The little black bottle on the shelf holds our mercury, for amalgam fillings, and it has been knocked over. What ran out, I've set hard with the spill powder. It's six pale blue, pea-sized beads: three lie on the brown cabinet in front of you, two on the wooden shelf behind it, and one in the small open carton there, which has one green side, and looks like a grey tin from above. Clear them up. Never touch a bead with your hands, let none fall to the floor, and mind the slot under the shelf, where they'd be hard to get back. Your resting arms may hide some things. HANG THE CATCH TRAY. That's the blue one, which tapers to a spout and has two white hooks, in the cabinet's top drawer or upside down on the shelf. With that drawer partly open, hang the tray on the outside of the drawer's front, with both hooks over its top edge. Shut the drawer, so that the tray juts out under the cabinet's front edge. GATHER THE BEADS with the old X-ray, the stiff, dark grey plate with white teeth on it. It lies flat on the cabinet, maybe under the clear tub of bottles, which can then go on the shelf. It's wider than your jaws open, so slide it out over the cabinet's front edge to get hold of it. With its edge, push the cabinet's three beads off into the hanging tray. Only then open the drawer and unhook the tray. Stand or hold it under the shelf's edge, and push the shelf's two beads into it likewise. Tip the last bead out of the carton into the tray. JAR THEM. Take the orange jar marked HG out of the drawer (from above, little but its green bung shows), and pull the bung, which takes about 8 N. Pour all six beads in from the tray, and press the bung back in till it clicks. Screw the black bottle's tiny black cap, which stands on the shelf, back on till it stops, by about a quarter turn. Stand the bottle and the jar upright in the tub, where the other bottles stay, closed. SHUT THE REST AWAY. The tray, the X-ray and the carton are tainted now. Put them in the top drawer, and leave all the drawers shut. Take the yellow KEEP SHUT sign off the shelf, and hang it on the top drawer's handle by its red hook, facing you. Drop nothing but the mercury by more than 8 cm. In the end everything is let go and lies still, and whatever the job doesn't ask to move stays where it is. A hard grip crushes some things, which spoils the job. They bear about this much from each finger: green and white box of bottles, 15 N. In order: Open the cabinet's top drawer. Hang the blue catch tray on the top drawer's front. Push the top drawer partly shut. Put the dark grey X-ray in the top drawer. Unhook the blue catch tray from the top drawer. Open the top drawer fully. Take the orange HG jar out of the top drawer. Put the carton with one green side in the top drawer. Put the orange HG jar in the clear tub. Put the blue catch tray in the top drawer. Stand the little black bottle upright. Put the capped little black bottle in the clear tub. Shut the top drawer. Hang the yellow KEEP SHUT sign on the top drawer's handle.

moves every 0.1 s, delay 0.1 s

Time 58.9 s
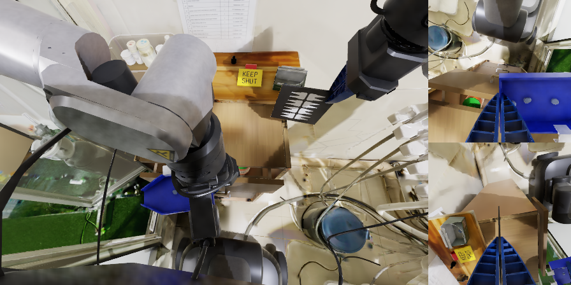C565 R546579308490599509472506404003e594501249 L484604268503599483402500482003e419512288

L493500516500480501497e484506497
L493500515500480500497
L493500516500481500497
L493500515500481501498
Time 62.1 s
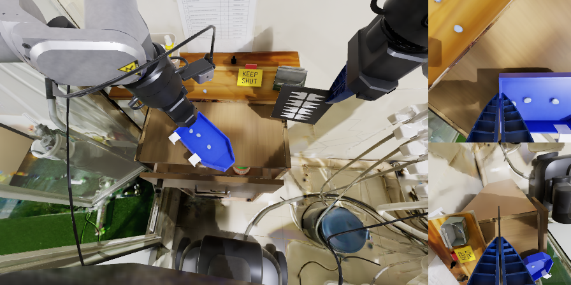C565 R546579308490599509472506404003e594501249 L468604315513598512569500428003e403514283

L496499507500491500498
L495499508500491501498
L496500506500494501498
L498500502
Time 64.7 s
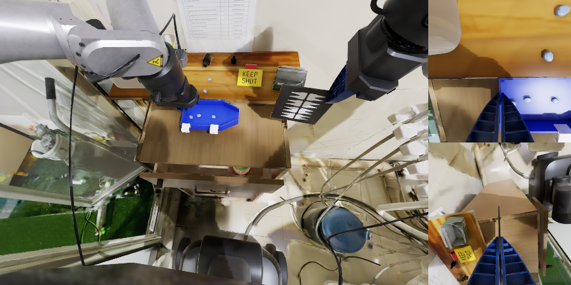C565 R546579308490599509472506404003e594501249 L461612329502599516600500490003e409518287

L499501502
L499501502
L499500502
L499500502
L499501502
L499501502
L500500502
L500500502
L499500502
L499500502
L500500502501500500523
L500498502501500500524
L499484498500502500517
L499469496499503500500
L501464497499504500500
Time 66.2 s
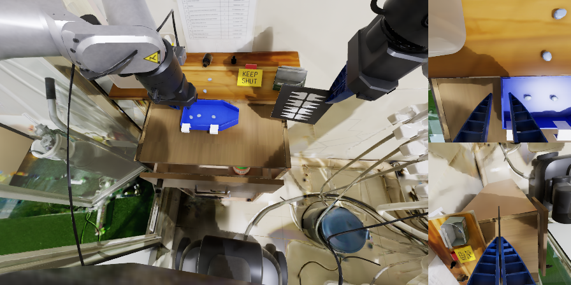C565 R546579308490599509472506404003e594501249 L461609329502599516599500489025e408517286

L500480490498510500500
L498495484497516501500
L497502479495518501500
L497503478494518501500
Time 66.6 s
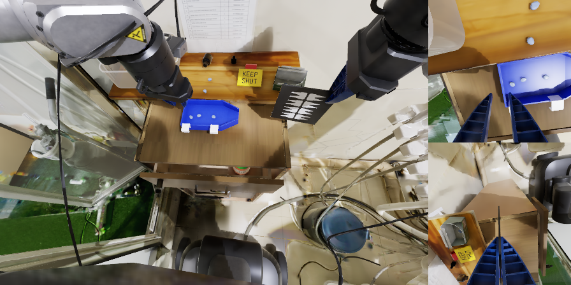C565 R546579308490599509472506404003e594501249 L460602325503599513596500472025e405513284

L496503478495518501500
L497503478495518501500
L497503479495518501500
L497503479495518500500
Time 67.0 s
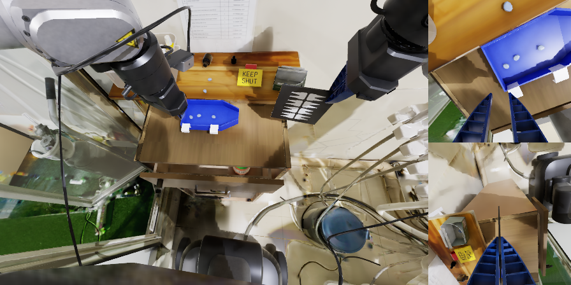C565 R546579308490599509472506404003e593501250 L459603317504600505585499447025e403514283

R485499503500499500500 L497502482495515500500
R470497506500497500500 L497502485496512501500
R462496507501496500500 L498501486497511501500e500494498
R474497506 L498501489498508500500e501493498
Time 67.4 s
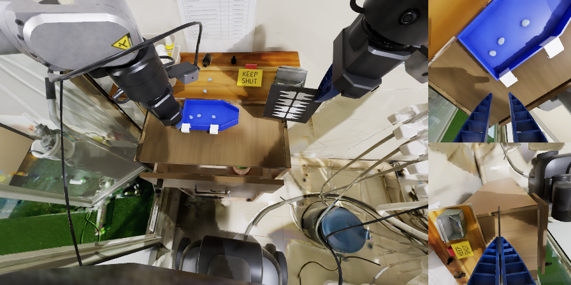C565 R539578310490599509474506404003e590501253 L457604311504600498572496431025e401514282

R475497506501497500500 L497501491498508501500
R469497507501497500500 L497501488497510501500
R463496508501496500500 L498501485497512501500
R475497506 L499501489498508500500
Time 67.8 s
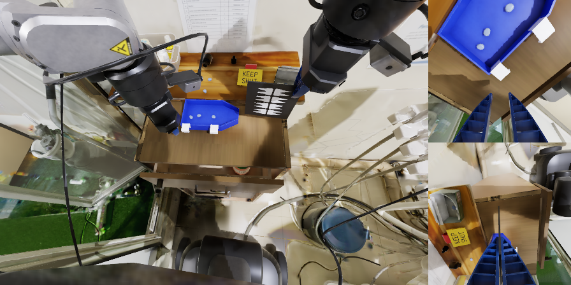C565 R527577313490599509478507403003e583500260 L456604307502600495562494422025e401513282

R475497505501498500500 L499501490497508500500
R469497506501497499500 L498502488497510501500
R462496507501496500500 L498502486497511501500
R474497506e482504512 L499501489497508500500
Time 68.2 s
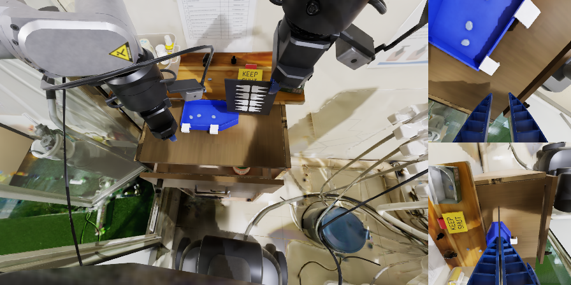C565 R515576315490599510482508402003e574499265 L456605303501600491552492415025e401513282

R475498507501498500500e481505511 L498501489497508500500e502495499
R470499510502497500500 L497501488497511501500e503494500
R464498510502496500500 L497501487497512501500
R476497508 L499501490498508501500
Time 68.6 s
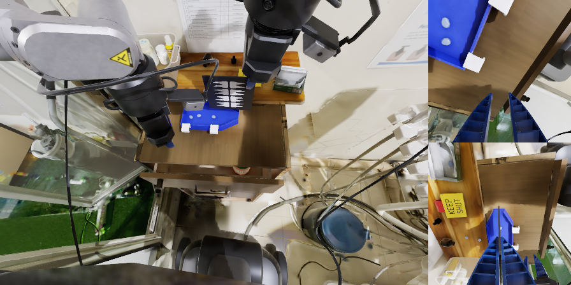C565 R504575319489599512486510402003e565501270 L455605299499599487539489409025e401512281

R480498515502499499500 L498501489498508501500
R480499524504499499500 L498502487497511501500
R476499528505498499500 L497502485497512501500
R485500519503499500500 L499501489497508500500
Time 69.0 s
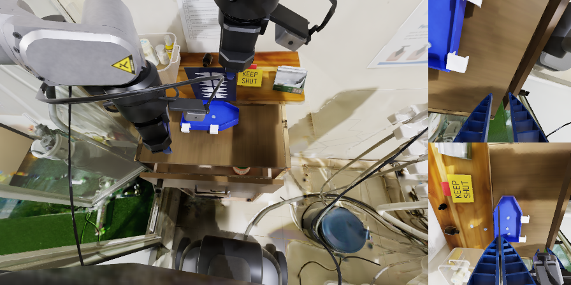C565 R495575327490598516489514402003e555502274 L454606295496599485527486405025e402512282

R491501522503500500500 L499501490497508500500
R494501531505500499500 L498501489497510501500
R494503536506500499500 L498502486497512501500
R496503524504500500500 L499501489498508500500
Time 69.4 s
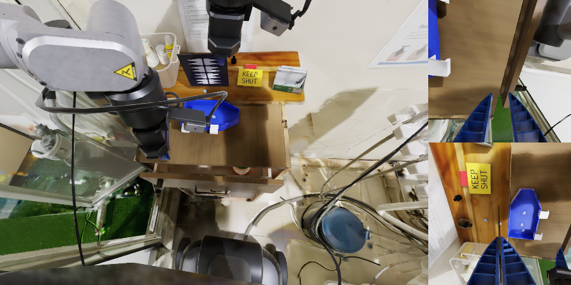C565 R491574338490597522490521403003e547504276 L453606291493598482514483403025e402512282

R497508523503501500500 L498502487497510501500
R496514529505500499500 L496503484496514501500e505496501
R497514524504501499500 L497503486497512501500e505496501
R499514509 L496515488498506501500
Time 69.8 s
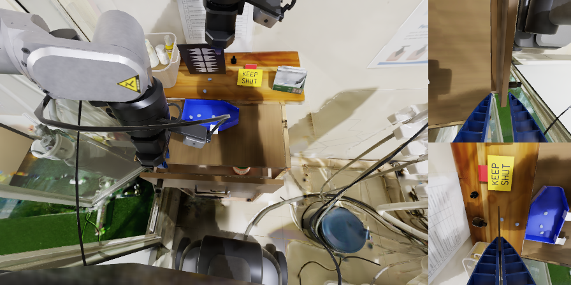C565 R490577349491596528490527404003e540509277 L452607287489597479499479402025e403513283

R500515501 L496528487499505500500
R500518498 L493534484498504501500
R499511485494500501500 L494533486498502501500
R499503473488500501500 L495532488
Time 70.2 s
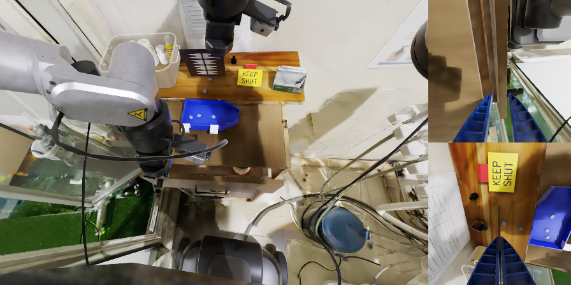C565 R490582349491596528489527404003e539511278 L451618283488597479493478403025e404516284

R497499467486499501500 L496518480e493521501
R500500500500500500500 L500500500500500500500
R500500500500500500500 L500500500500500500500
R501501493497500500500 L503500505503499500500
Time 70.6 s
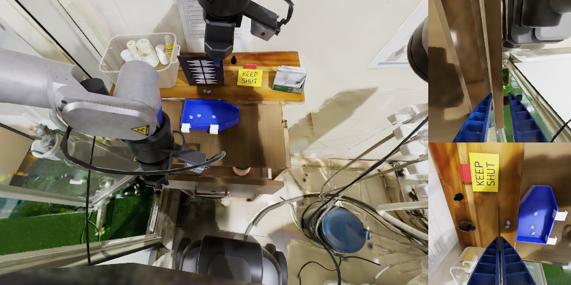C565 R489582343490598519489518402003e539511278 L450621281487597479493478403026e403521285

R499500495 L500503497
hold
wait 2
R498502494498500500500 L499501497499501500500
R498502488 L498501494
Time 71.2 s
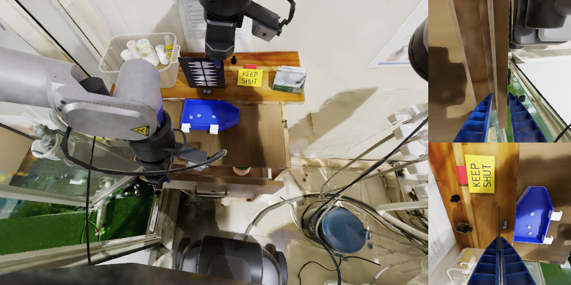C565 R490582342490598517489516402003e539511278 L450622281487597480494479402025e403521285

R497501480494500500500 L498502492498501499500
R496501474491499500500 L498501491
R496500476493499501500 L498503488498501500500
R498500479496499500500 L498504485
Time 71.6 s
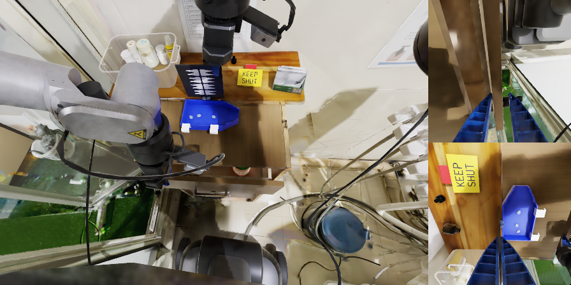C565 R488582334489599509489508401003e540510278 L450622279488597479492478403026e402521284

R500485486 L497504472496500501500
R499470492 L497503462494500501500
R498470498 L497502466494501500500
R499485501 L497501467495501500500e494510498
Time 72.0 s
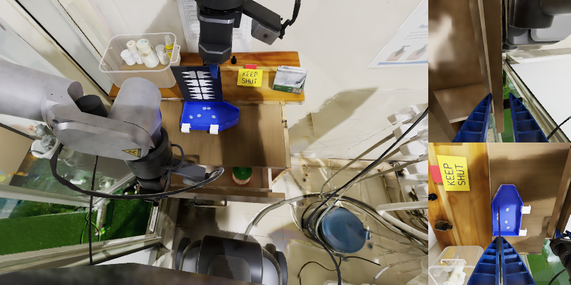C565 R487575329489599506490505401003e541507277 L449623270488596476492475404027e402523284

R501496501 L497500464496500501500e494511498
L497500464495500500500
Re500493497 L497500463494501500500
Re500493497 L497500464495500500500
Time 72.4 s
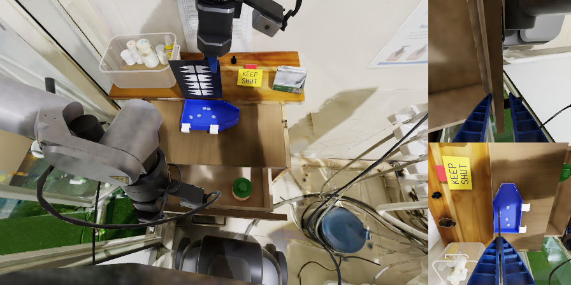C565 R487573329489599506490505401003e541506276 L448624258487595471492470405027e400526284

R503499502 L498500473496501500500
L498500479497501501500
R499501498 L499500483
L499493490
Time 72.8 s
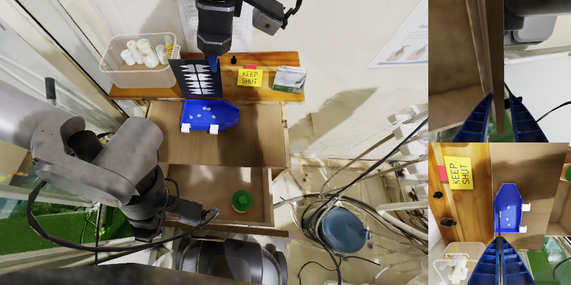C565 R488573329489599506490505401003e540504276 L447624249487594469493468406027e401527284

L500487498e496495497
L502484506
L503485507
L502488507
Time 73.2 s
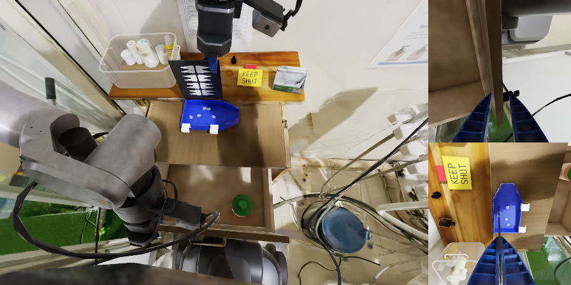C565 R488573329489599506490505401003e540504276 L447619248486593467492466406027e400525284

L502490506
L502491504
L501492504e502487499
L501493504e502486498
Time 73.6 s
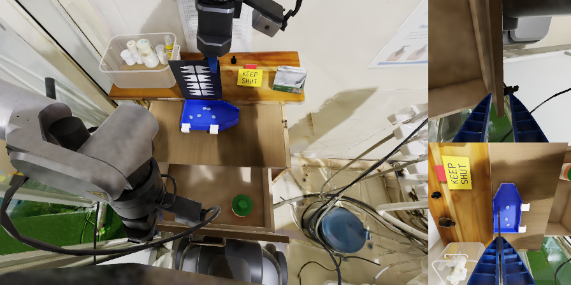C565 R487573329489599506490505401003e540504276 L448615249486593467492466406027e400522283

L500493505
L501494503
L501496502
Re499495498 L500498501
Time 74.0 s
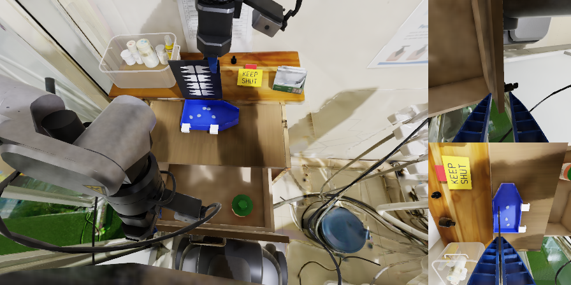C565 R487573329489599506490505401003e540504276 L448613250486593467492466406027e400519283

Re499495498
R502500502
hold
hold
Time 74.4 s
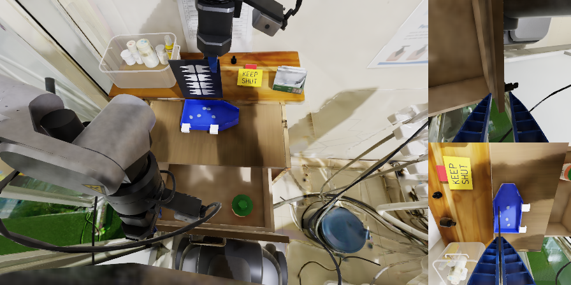C565 R488573329489599507490506401003e540503275 L448613251486593467493466406027e400519283

hold
hold
hold
hold
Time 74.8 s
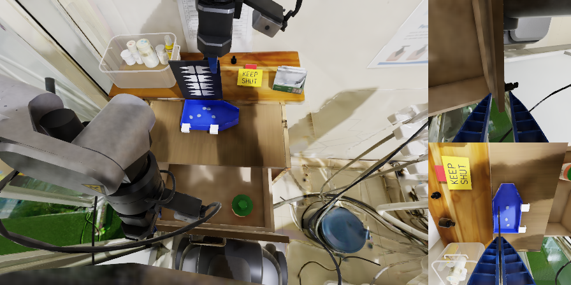C565 R488573329489599506490505401003e540503275 L448613251486593467492466406027e400519282

R504501493497505502490 L495496514499502497518
R509503485493509503498 L490493527499504494518
R513504482492509503498 L489492533500502494511
R513505481491509503498 L489492532499502495500
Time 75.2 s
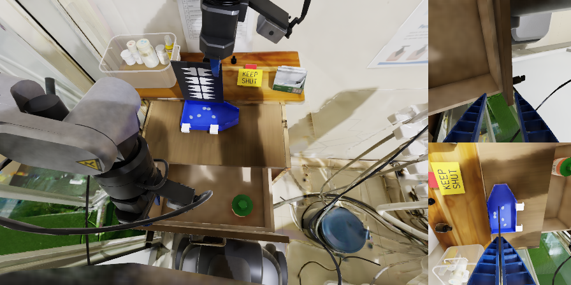C565 R489573326487599503483501401003e543502275 L447611256489594467487466407043e395517279

R512505481491510503498 L488492533499502494500
R512505482491510503498 L488492532499502494500
R512505482492510503498 L488492532499502495500e493493491
R512505482492510503498 L488492533499503495500e496493494
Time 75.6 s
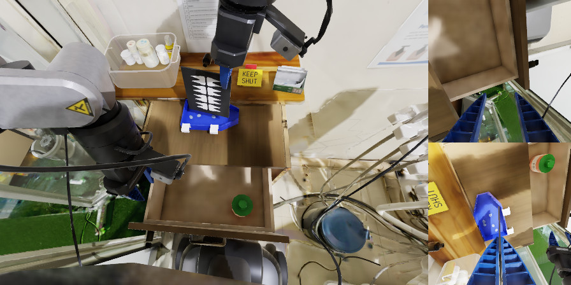C565 R494575318481598492468486406003e552503275 L442607271496594465477465409044e388516273

R512505481491509503498 L487491533500502495500
R512506481491510503498 L487492532500502494500
R512506481491510504498 L488492533500503494500
R513505481492510503498 L488492532499503495500
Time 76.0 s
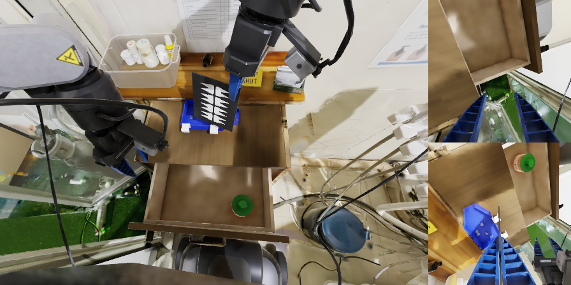C565 R497576311474595484456473414003e561503273 L437603284502593465469467411044e387515272

R511506482492510503498 L488492532499503494500
R509506480492510504498 L488492533499503494500
R509507481492510504498 L488492532499502495500e511498509
R506508477491512505498 L494496518499501497500e509495506
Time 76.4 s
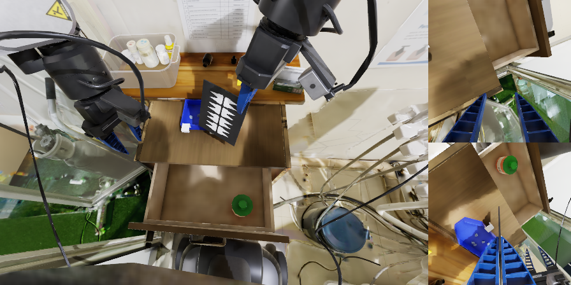C565 R501578304466591478446462425003e570504270 L432599298508592463461469414044e389516273

R503510473490514507498 L497500506
R500513470490515508498
R496514470490516508498
R494514468490515509498
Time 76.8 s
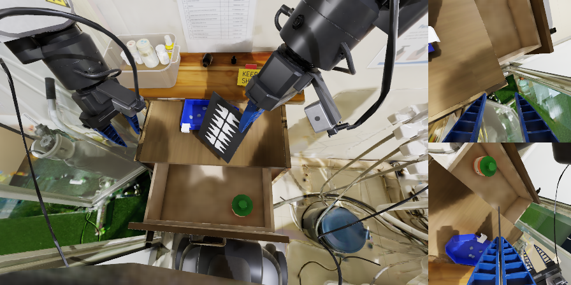C565 R500581294451584476437447443003e582507264 L431599301509592462460469414044e391515275

R494514468491515509498
R495514468491515508498
R494514468491515508498e526516479
R493514468490515509498e525518479
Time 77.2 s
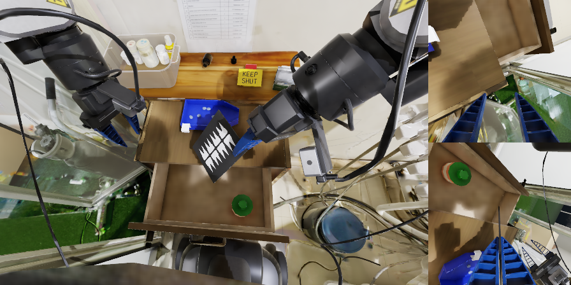C565 R497586283436574480434434465003e592510256 L431599301509592462460469414044e391515275

R491514467490515510498
R486516470492514508498
R481519471494511506498
R479518472494509505498 Le501495499
